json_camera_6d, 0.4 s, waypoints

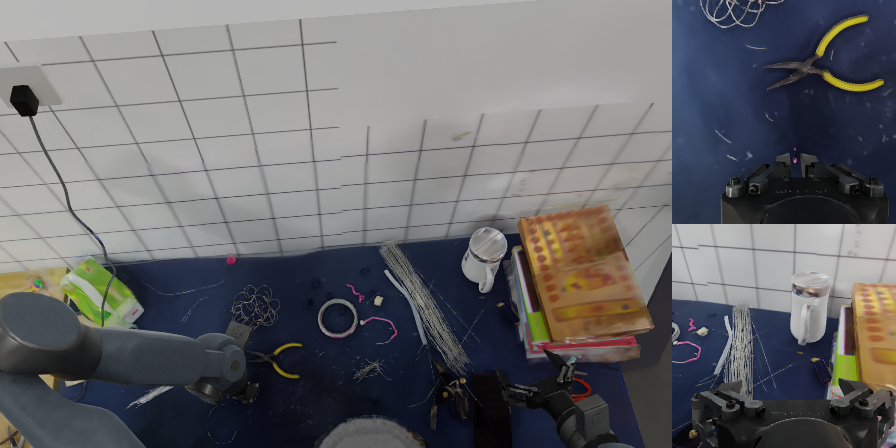R 361 264 1168, -26 -42 87, 94 -30 14, 103. L -195 369 1255, 3 47 88, 95 27 -17, 13. Camera 1287, -2 -48 -88
{"right": {"position": [0.361, 0.264, 1.168], "rotation": [-0.201, -0.857, -0.475, 0.944, -0.298, 0.139], "gripper": 0.103}, "left": {"position": [-0.195, 0.369, 1.255], "rotation": [0.323, -0.838, 0.440, 0.946, 0.274, -0.174], "gripper": 0.013}}

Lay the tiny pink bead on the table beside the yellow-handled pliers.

{"right": {"position": [0.361, 0.264, 1.168], "rotation": [-0.201, -0.857, -0.474, 0.944, -0.298, 0.139], "gripper": 0.103}, "left": {"position": [-0.196, 0.361, 1.242], "rotation": [0.322, -0.839, 0.439, 0.946, 0.272, -0.175], "gripper": 0.017}}
